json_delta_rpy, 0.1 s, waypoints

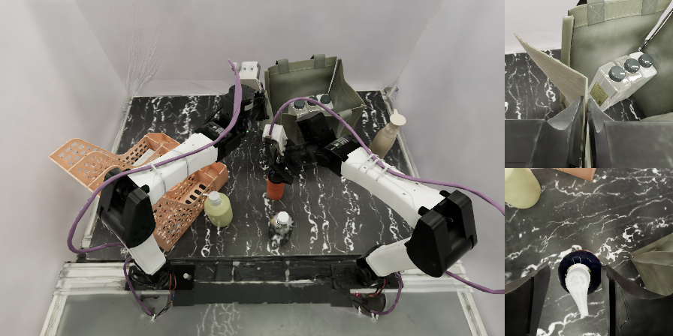R 275 -42 165, 20 74 -64, 96 -28 -2, 55. L 444 -11 282, 92 -35 -18, -31 -92 23, 3. Camera -125 10 846, 51 2 -86, 0 -100 -2

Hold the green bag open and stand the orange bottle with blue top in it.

{"right": {"position": {"x": 3.0, "y": -2.2, "z": -0.3}, "rotation": {"roll": -0.1, "pitch": -0.9, "yaw": -1.2}, "grip": 0.16}, "left": {"position": {"x": -1.1, "y": 0.1, "z": -2.0}, "rotation": {"roll": 0.0, "pitch": 0.3, "yaw": -0.2}, "grip": 0.00}}
